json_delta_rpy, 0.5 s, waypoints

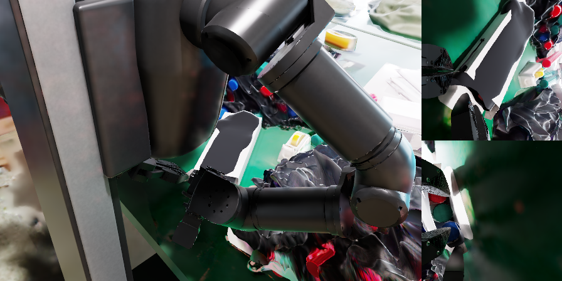R 157 14 24, 58 54 -62, -45 84 31, 49. L 133 90 24, 78 -30 -55, -35 -94 1, 1. Camera -402 -561 716, 57 59 -57, 72 -70 0

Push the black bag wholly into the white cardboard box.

{"right": {"position": {"x": 19.0, "y": 9.5, "z": 0.5}, "rotation": {"roll": -0.2, "pitch": -0.4, "yaw": 0.2}, "grip": 0.54}, "left": {"rotation": {"roll": -0.1, "pitch": 0.0, "yaw": 0.0}, "grip": 0.00}}
